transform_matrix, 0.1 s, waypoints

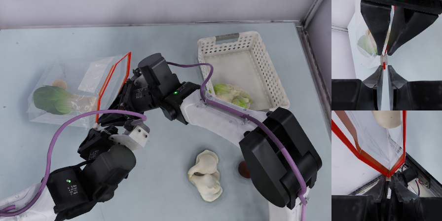R 303 118 158, 2 89 -45, -31 -42 -85, 9. L 270 137 155, 92 6 -38, -28 -60 -75, 6. Camera -8 -25 809, 45 -2 -89, -4 -100 0
right matrix: 0.951 -0.307 0.018 0.303 -0.153 -0.423 0.893 0.118 -0.267 -0.852 -0.450 0.158; gripper: 0.009
left matrix: 0.274 -0.276 0.921 0.270 -0.801 -0.596 0.060 0.137 0.532 -0.754 -0.384 0.155; gripper: 0.006

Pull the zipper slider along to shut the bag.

right matrix: 0.951 -0.308 0.017 0.303 -0.152 -0.420 0.895 0.118 -0.269 -0.853 -0.447 0.158; gripper: 0.000
left matrix: 0.277 -0.273 0.921 0.269 -0.799 -0.598 0.063 0.138 0.533 -0.754 -0.384 0.158; gripper: 0.000
